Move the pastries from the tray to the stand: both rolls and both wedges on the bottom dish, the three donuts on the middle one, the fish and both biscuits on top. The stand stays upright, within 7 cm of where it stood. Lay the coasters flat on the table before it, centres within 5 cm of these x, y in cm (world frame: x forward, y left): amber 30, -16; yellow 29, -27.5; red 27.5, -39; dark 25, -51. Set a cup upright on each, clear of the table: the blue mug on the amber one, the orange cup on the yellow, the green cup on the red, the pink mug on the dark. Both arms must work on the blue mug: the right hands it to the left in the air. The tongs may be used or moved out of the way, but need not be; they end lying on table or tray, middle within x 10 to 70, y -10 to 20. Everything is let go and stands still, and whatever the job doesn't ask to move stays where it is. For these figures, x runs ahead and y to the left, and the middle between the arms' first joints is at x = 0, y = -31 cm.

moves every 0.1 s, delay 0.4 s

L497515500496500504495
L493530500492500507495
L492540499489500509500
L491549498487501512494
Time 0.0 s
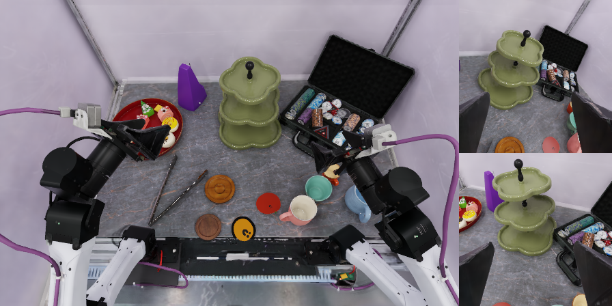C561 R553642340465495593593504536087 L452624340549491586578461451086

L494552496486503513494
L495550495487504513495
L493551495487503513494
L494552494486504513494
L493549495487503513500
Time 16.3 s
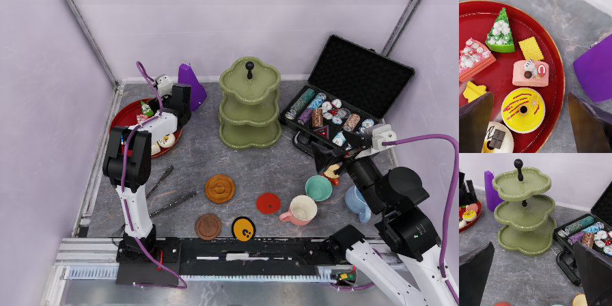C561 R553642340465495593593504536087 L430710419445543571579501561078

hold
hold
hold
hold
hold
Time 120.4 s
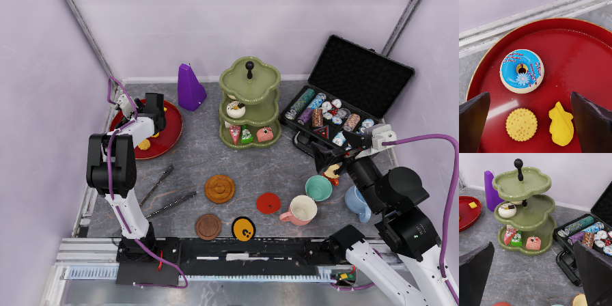C561 R553642340465495593593504536087 L397713398418543537540496592085

L497501496
L499501498
hold
L501502500
L501502500
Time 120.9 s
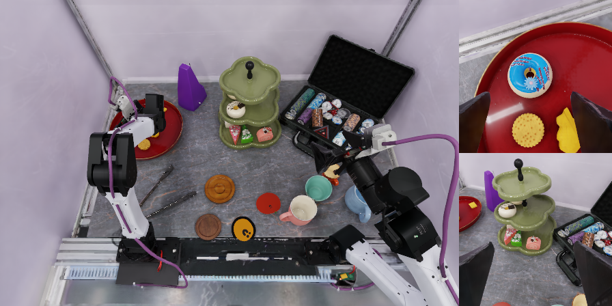C561 R553642340465495593593504536087 L395713397415540533536500593085

L501502500
L501502500
L501502500
L501502500
L501502500
hold
L490508507
L480515514
L474525518
L474531520
L484530518502504498500
L493527515503505498500
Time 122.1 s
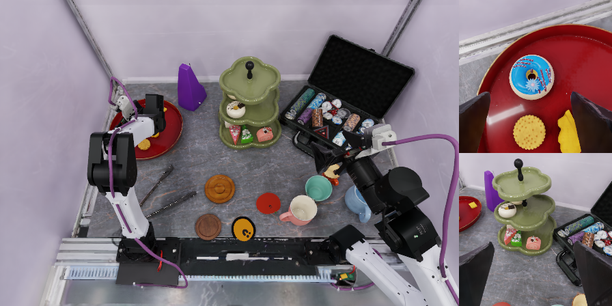C561 R553642340465495593593504536087 L393715397414540532535501594085

L498521511504504499500
L499516510504504499500
L499510509504503499500
L499507508504503499500
L499503507504502499500
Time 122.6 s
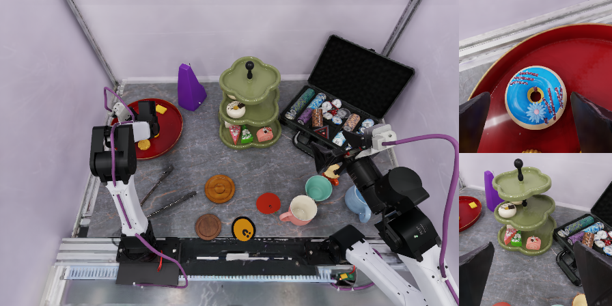C561 R553642340465495593593504536087 L385728399414541529534504594085

L500501506503503499500
L501500505502503498500
L501500505501502498500
L501500504501502498500
L501500504501502498500
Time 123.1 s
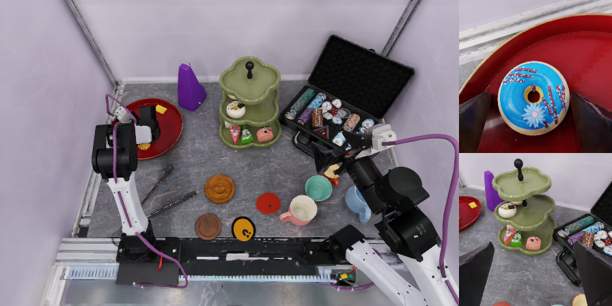C561 R553642340465495593593504536087 L384732400413540531534501594085

L501500504501502498500
L501500504
L501500503500502499470
L501499503500502499470
L501499502500501500477
L501499501500501500491
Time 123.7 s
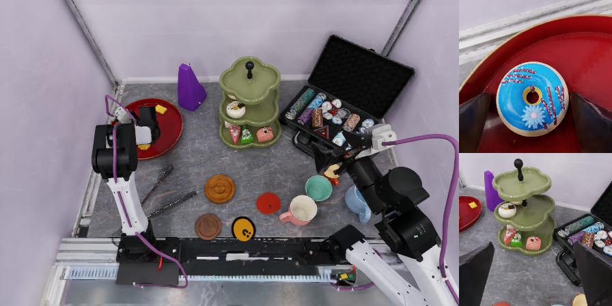C561 R553642340465495593593504536087 L384732400414540532534500594085

L501499501500501500491
L501499501500501500491
L502483500
L503466498
L507451497
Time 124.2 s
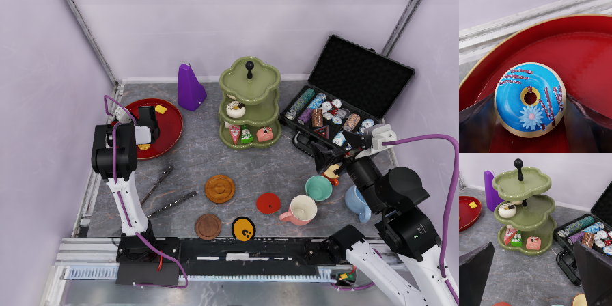C561 R553642340465495593593504536087 L384732401415540533536500593065

L509436497
L507444501503498501490
L505460502504498501490
L504480499
L503490497
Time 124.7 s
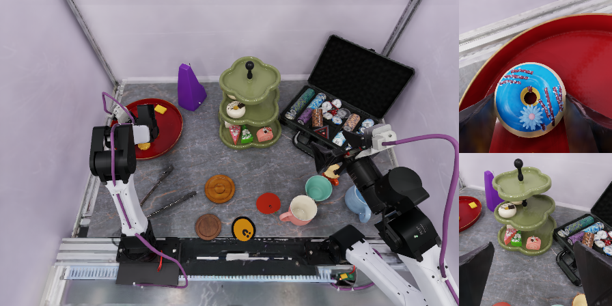C561 R553642340465495593593504536087 L385726399415543532537503593065

L503489499502498502490
L503488500503498502490
L502488501503498502490
L500487502504498502490
L498487502503498502490
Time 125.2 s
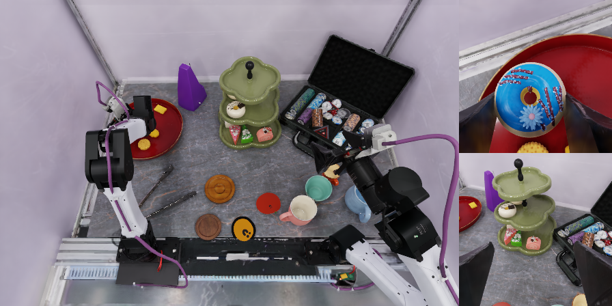C561 R553642340465495593593504536087 L385719399416543532537502593065

L497489502503498502490
L498492502
L499498500
hold
hold
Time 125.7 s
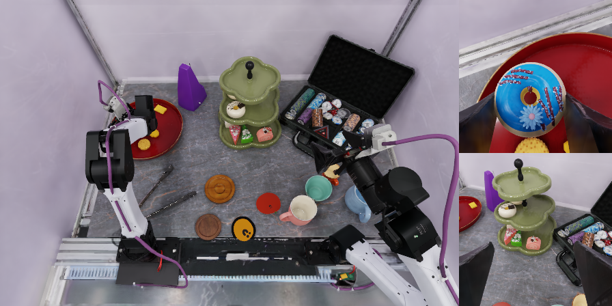C561 R553642340465495593593504536087 L386716399415541532536501593065

L500502500
L501502500
L501502500
L500502500
L500502500
hold
L500502500
L515498499500503500490
L529493498501506501490
L542489496502508502490
L533490493501506502490
L530490490501504502490
L528492488500503502490
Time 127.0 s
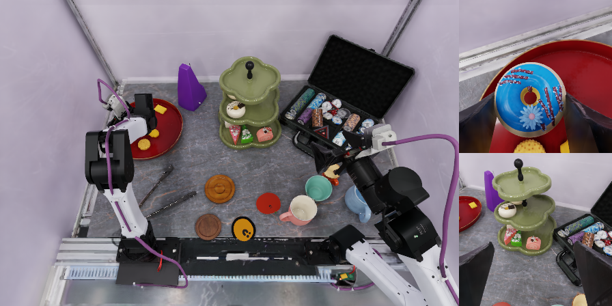C561 R553642340465495593593504536087 L387715400415540533536500593065

L535493486499505503490
L529496487498504503490
L530495487499504503490
L528495486499503503490
L534492486499505504490
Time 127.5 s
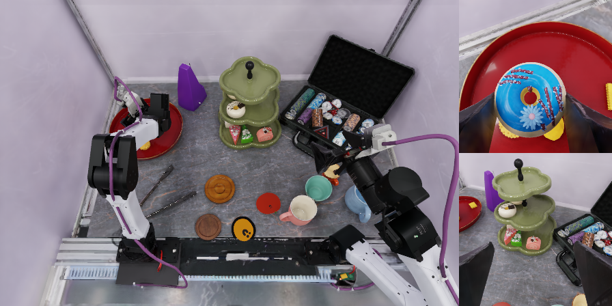C561 R553642340465495593593504536087 L403709400418537544546496589065

L527493488499504503490
L528492489500504503490
L527491489500503503490
L534488489500504504490
L528488492501504503490
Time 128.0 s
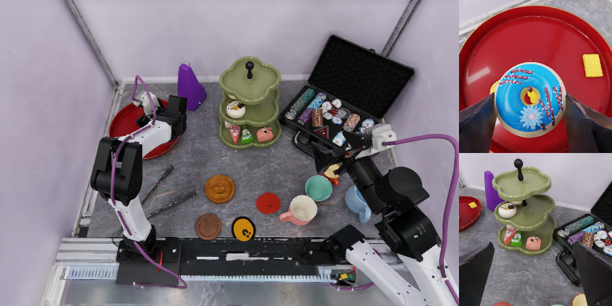C561 R553642340465495593593504536087 L420705398423535554556496583065

L529485494502504503490
L527486493502503504490
L534484493502504504490
L528487494501503504490
L528492493500504504490
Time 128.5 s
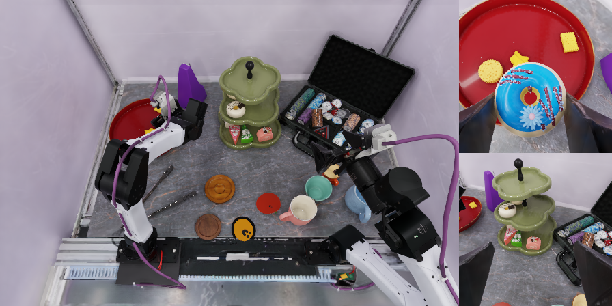C561 R553642340465495593593504536087 L432703396427533560562496578065

L527496492499503505490
L534497492499505506490
L529499494499504506490
L529502494499504506490
L527503494498504507490
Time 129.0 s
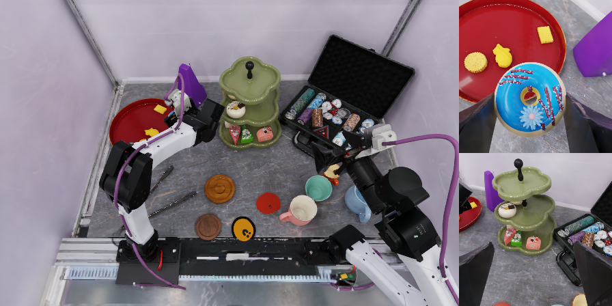C561 R553642340465495593593504536087 L446696394431529567568493573065

L535501495499505507490
L529502495499504507490
L530503495499504507490
L529503495499504508490
L535502495500505508490
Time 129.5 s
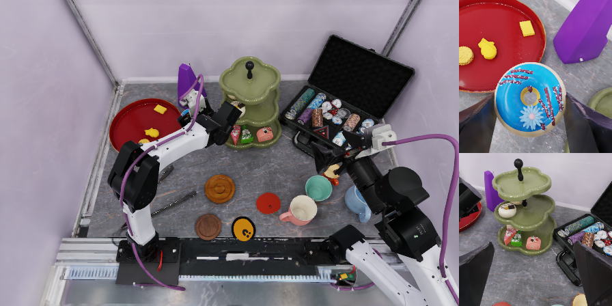C561 R553642340465495593593504536087 L461692393437526573574492566065

L528503495499504507490
L529504495499504508490
L529504496500504508490
L536503496500506509490
L529506495500505508490
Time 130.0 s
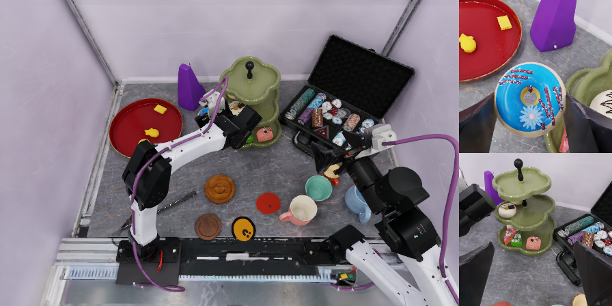C561 R553642340465495593593504536087 L474690391443523579580491560065

L530505495500505508490
L531504497500505509490
L536503498500506509490
L542505495500507510490
L544505495500507510490
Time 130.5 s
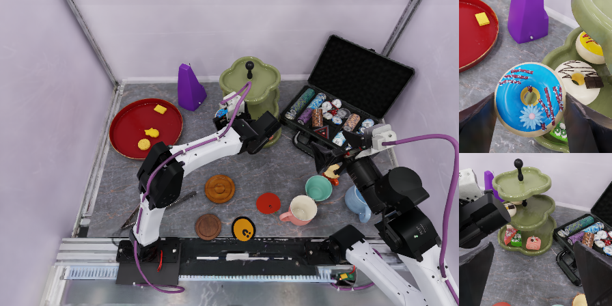C561 R553642340465495593593504536087 L488688389450520584585491553065

L538505497501506509490
L537505499501506509490
L538504499501506509490
L531504501501504507490
L531505507502505506490
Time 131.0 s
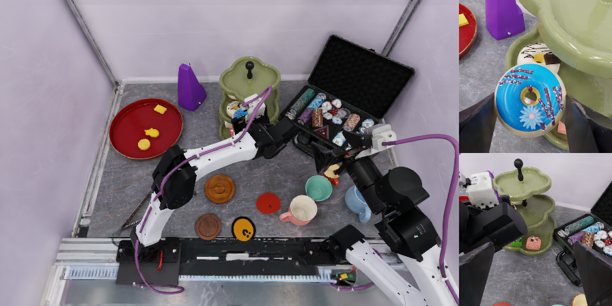C561 R553642340465495593593504536087 L504686387458517589589492544065

L528508512501505507490
L520510524501504507490
L513514531500503507490
L503519536499502506490
L495522539498502506490
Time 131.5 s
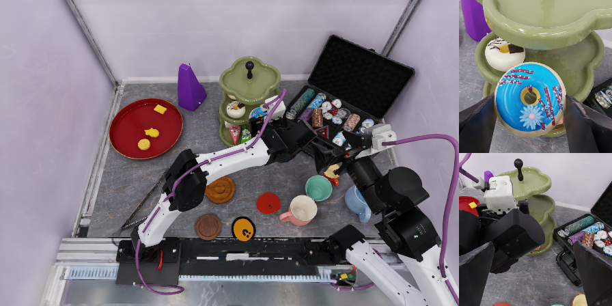C561 R553642340465495593593504536087 L518683387466513593593494535065

L493523532497502505490
L495524529497502505490
L499525524497503504490
L500527521496504504490
L502531517496504504490
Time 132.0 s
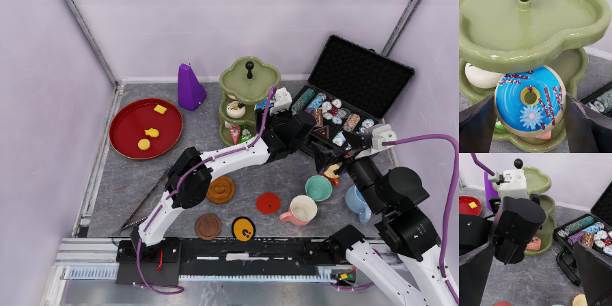C561 R553642340465495593593504536087 L520682395466509594594495534065

L501532514496503504490
L500534512496503504490
L500536511496503505490
L501536509496503505490
L501534508496503504490
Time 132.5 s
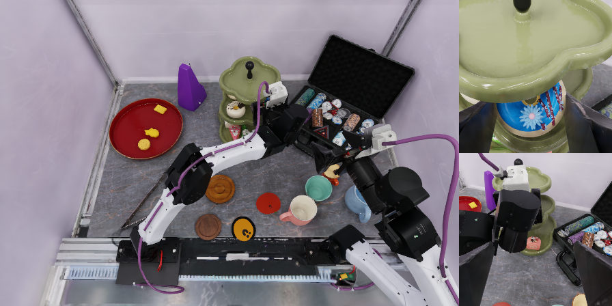C561 R553642340465495593593504536087 L519683401466508594594494534065

L501534508496502504490
L500531507496502504490
L501529507496502504490
L500527507496502504490
L500525507496502504490
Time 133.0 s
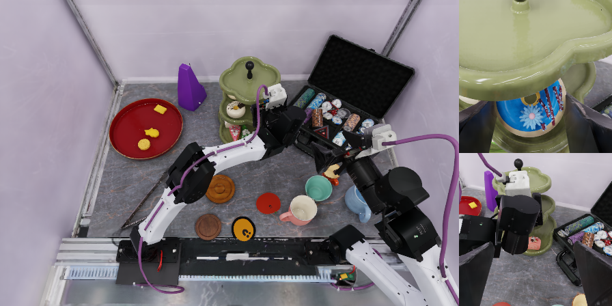C561 R553642340465495593593504536087 L519687402466508594594495534065

L500525507496502503490
L500525507496502503490
L500523506497502503490
L499516504497502502490
L500507502
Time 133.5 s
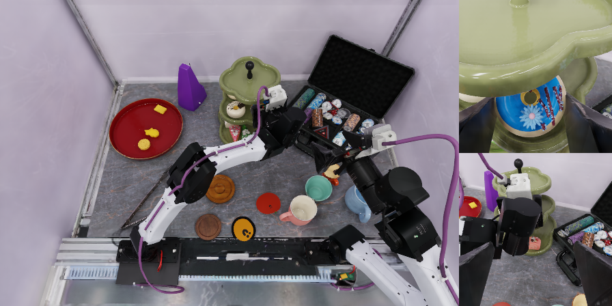C561 R553642340465495593593504536087 L519688402467508594594496534065

L501498500
L501495499
L500495499
L500495499
L500495499
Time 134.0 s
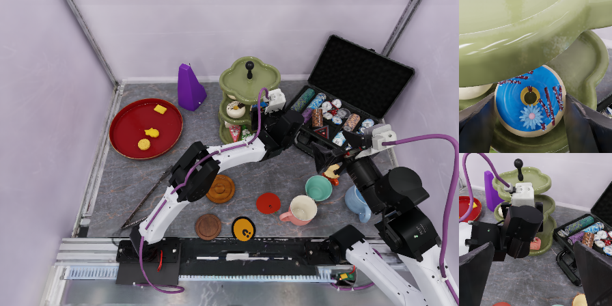C561 R553642340465495593593504536087 L519695404468511594595500532065

L500495499
L500495499
L500495499
L500495500
L500495500
L500495500501500500519
L500495500501500500519
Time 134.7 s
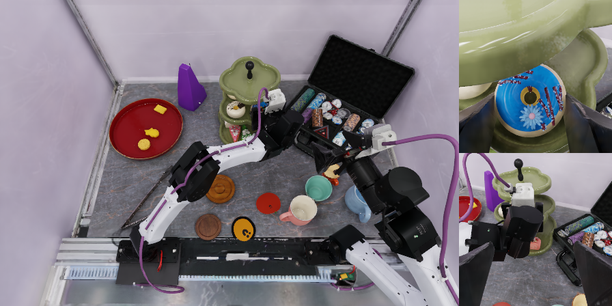C561 R553642340465495593593504536087 L519696404468511594595500532065

L499495500501499500516
L500496500
L500496500
L500496500
L499497500
L504492487
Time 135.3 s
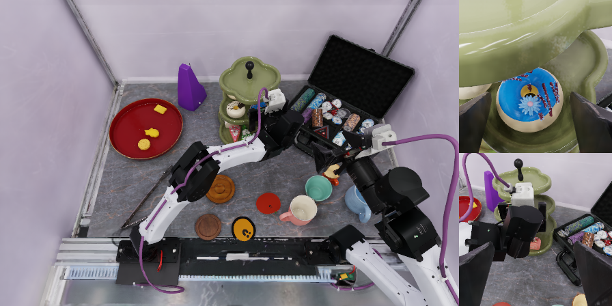C561 R553642340465495593593504536087 L519695404468511594595500532083

L508487474
L511481463
L510478457500500499500
L504476457
L482483468498501498500
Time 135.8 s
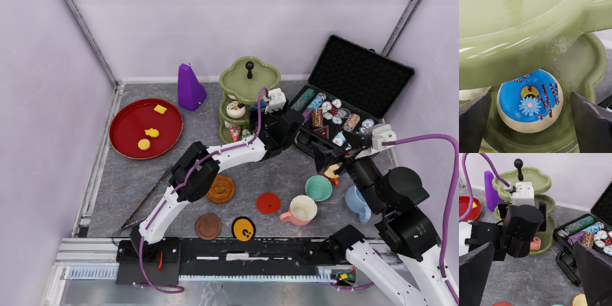C561 R553642340465495593593504536087 L519695403467511594595501533083

L463492478496501499500
L461501485496501500500
L461507492495502499500
L462512499494503498500
L457518500493504498500
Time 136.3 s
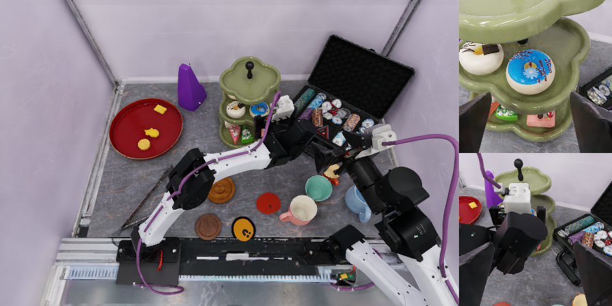C561 R553642340465495593593504536087 L521688390470512595595500530083

L455515501493505497500
L456511500493506496500
L459509500493507496500
L460511500493508496495
L461514500493508497495
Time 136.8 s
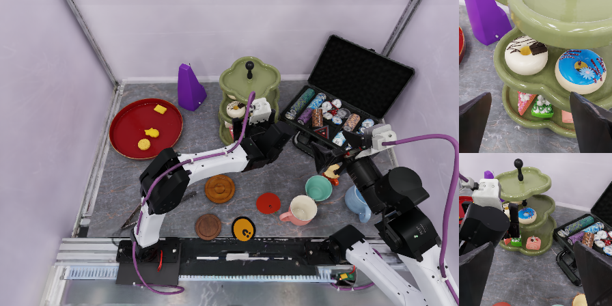C561 R553642340465495593593504536087 L504688386471517594596504529083

L461517499492508498500
L461518499492508498500
L462518499492508498500
L461519499492509498500
L462520499493509498500
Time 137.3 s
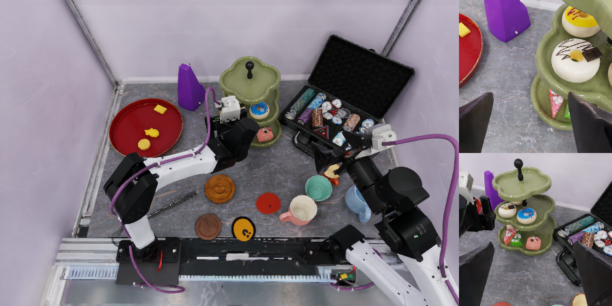C561 R553642340465495593593504536087 L483689386475526593597502525079

L463521499493509498500
L464521498493510498500
L465522499492510498500
L465522498492510498500
L466523498492510498500
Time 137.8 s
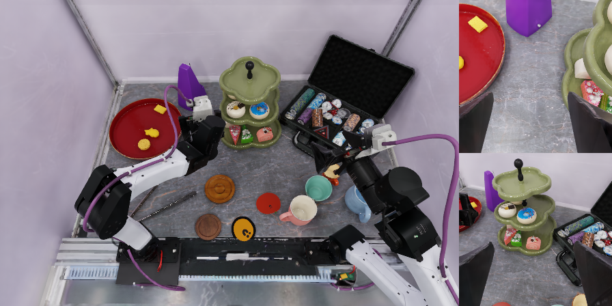C561 R553642340465495593593504536087 L465692386479533592598503521079

L467525498492511498495
L468525498493511498495
L468525498493511498500
L484520498495511498500
L484519498495511498500
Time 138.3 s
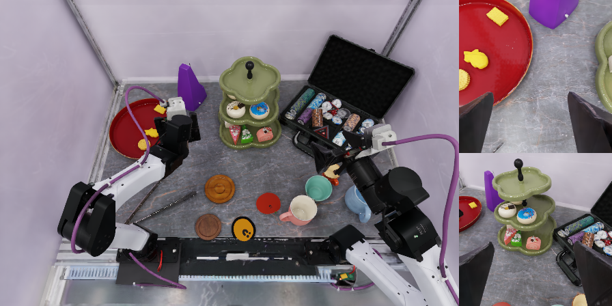C561 R553642340465495593593504536087 L447696386483541590598503517078

L481520499495511497500
L472523498494510497500
L464525498494509497500
L468525498494511497500
L474525498494512497500
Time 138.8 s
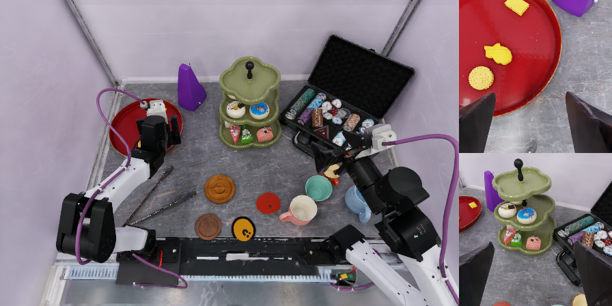C561 R553642340465495593593504536087 L432702386489548587599503511074

L485524499495512497500
L490524499495511497500
L494522500496511497500
L492520500496509497500
L491518500496507497500
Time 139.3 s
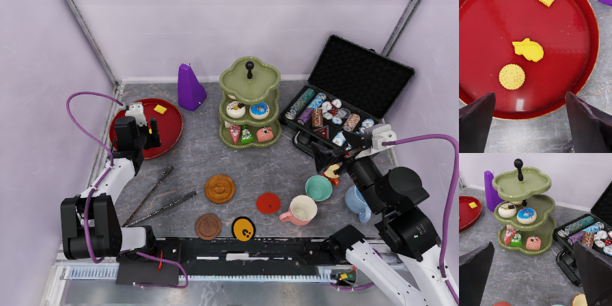C561 R553642340465495593593504536087 L413707385490553584599503510074

L495515501497507497500
L497512502498507497500
L498510503498506497500
L498510504498505497500
L498510504498505497500
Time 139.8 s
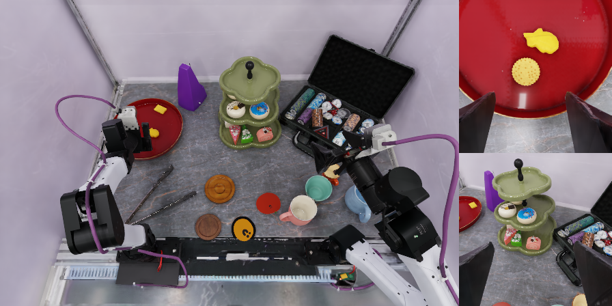C561 R553642340465495593593504536087 L408711384495557582600503505074

L498511502498505496500
L500510502498505496500
L503509502498504496500
L506508503499504497500
L506508502499504497500
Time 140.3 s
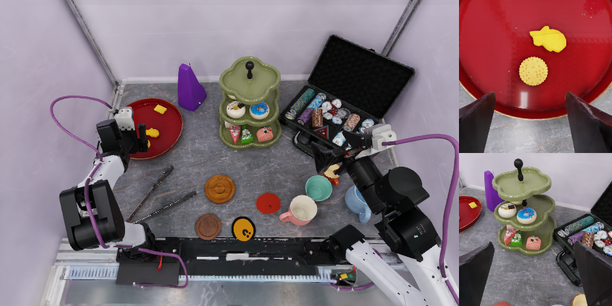C561 R553642340465495593593504536087 L405712384496558582600503502074

L506508502499504497500
L506508502499504496500
L505507502499503497500
L503504502
hold
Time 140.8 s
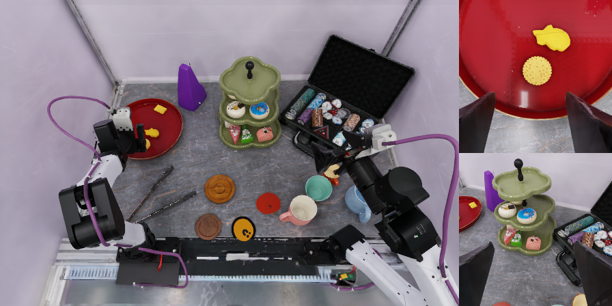C561 R553642340465495593593504536087 L404712384497558581600503501074

L500498502
L499498501
L499498501
L499498501
hold
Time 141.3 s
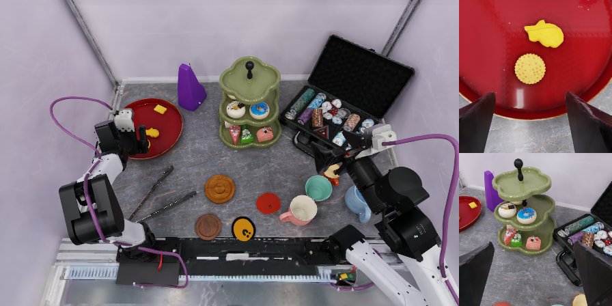C561 R553642340465495593593504536087 L406715384502560580600500498074

hold
hold
L498508512
L497515524
L497526530
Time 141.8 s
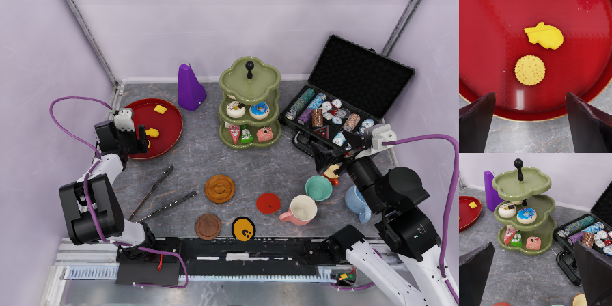C561 R553642340465495593593504536087 L405715385502559581600500498074

L498532529
L500529521
L502525516503499501500
L502518511504499501500
L503516506503499501500
L504516500
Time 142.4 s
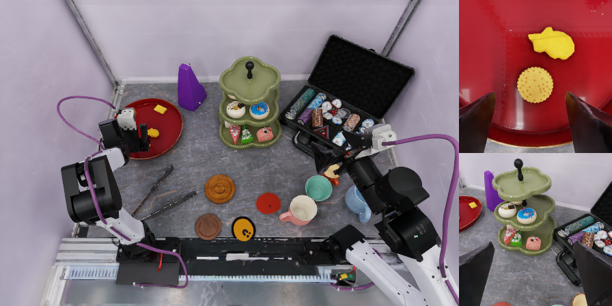C561 R553642340465495593593504536087 L404726392502561579600499498074

L506517496
L506516494
L506514493
L506512492
L507512492
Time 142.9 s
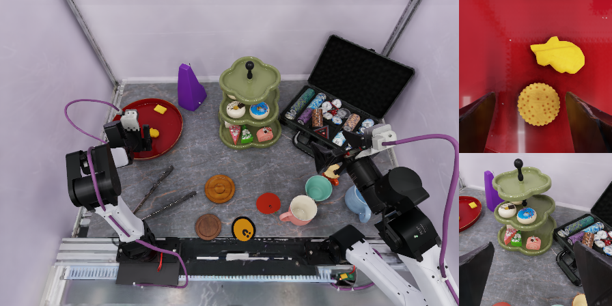C561 R553642340465495593593504536087 L403730396502557582600501498074

L506512492497499499500
L506512492497499499500
L506512491497499499500
L507512491496499499500
L506511492496499499460
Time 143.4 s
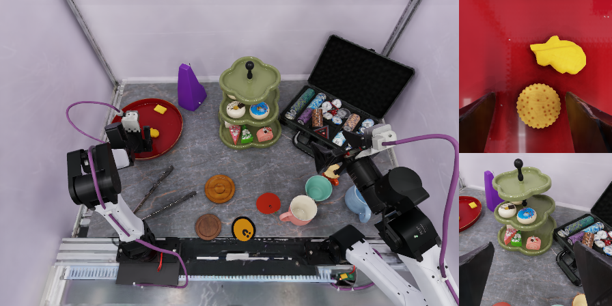C561 R553642340465495593593504536087 L403731396501556583600501498074

L503506496498499499460
L501504497498499500468
L499504496498499500488
L499504497498499500488
L500504497498500500488
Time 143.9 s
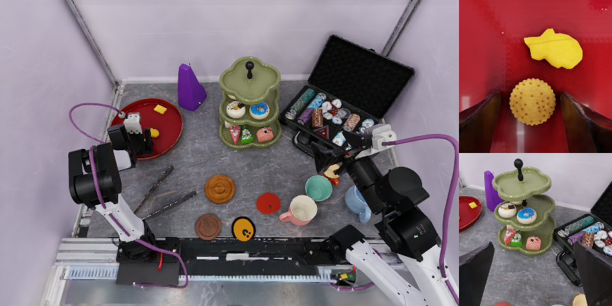C561 R553642340465495593593504536087 L405732395502557582600500498054

L500487495
L500470494
L500455490
L499440491
L498445499503500501490
L497461502504500501490
L498481502
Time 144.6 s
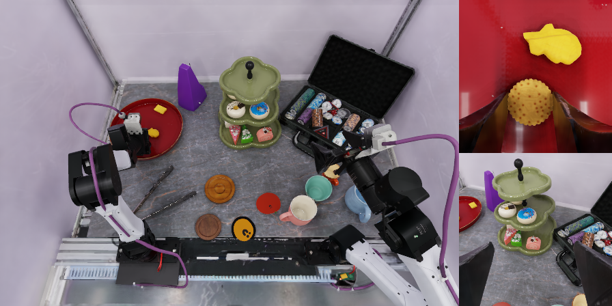C561 R553642340465495593593504536087 L405732392501560580600500499045

L498490501
L498488504
L498486505503501500490
L497485506504501501490
L498485507504501501490
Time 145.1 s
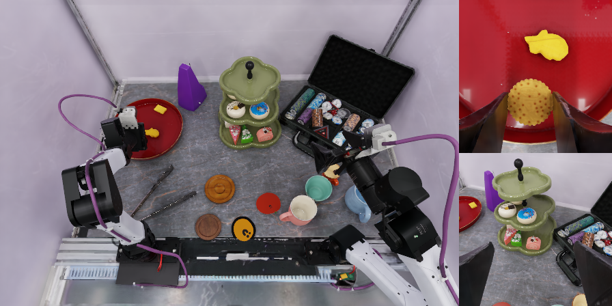C561 R553642340465495593593504536087 L405721390501561579600500499045

L499486506504501501490
L499490504503501500490
L500495502
hold
hold
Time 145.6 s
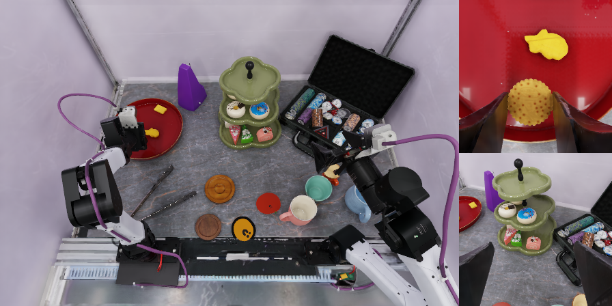C561 R553642340465495593593504536087 L405719391501560580600500499045

hold
hold
hold
L513494499501500500490
L527487499
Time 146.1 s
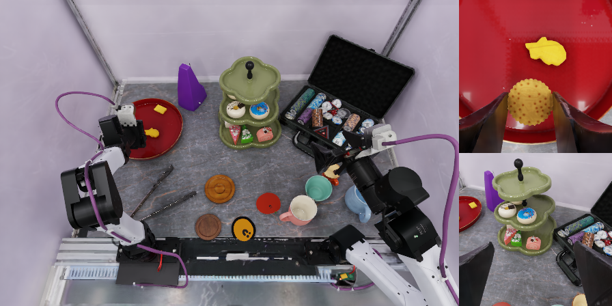C561 R553642340465495593593504536087 L405717392501559581600500499045

L538481499503500500490
L532484498
L530487496
L528491494499496499490
L535490493499496499490
L529491495500497499490
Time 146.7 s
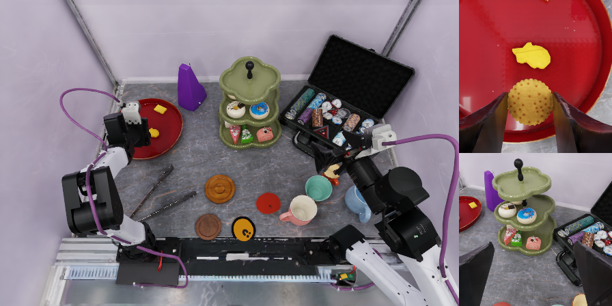C561 R553642340465495593593504536087 L413712392504556583600500495045

L527487496501496500490
L526485498502494500490
L534481498502495500490
L527483499503496500490
L524482499503494499490
